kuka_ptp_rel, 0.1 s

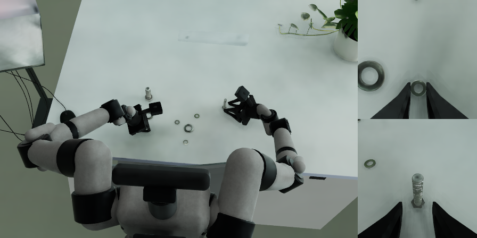R joints -22 32 -24 -57 18 -14 -57, 545 -188 20, 39 79 -47, 90 -44 -1, 35. L joints -35 47 -57 -98 15 35 -36, 439 116 13, 13 -41 -90, -95 -30 0, 18. Camera -279 -49 1297, 51 3 -86, 6 -100 0

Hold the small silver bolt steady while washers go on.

R: PTP_REL {A1 -0.07, A2 -0.58, A3 0.16, A4 0.51, A5 -0.45, A6 -0.04, A7 0.04}
R: GRIP(35.8)
L: GRIP(14.3)
